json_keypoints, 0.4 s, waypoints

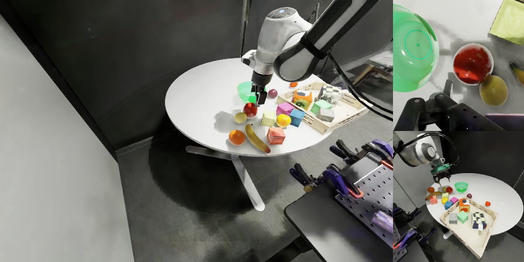R 593 69 126, 20 -11 -97, -87 44 -23, 88. Camera 135 543 568, 66 -25 -71, -43 -90 -9
{"arm": {"points": [569.2, 81.9, 242.6, 639.5, 44.8, 137.8, 546.2, 92.6, 113.6]}}

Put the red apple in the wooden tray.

{"arm": {"points": [610.7, 96.8, 174.2, 676.3, 61.1, 65.9, 568.9, 64.8, 53.6]}}
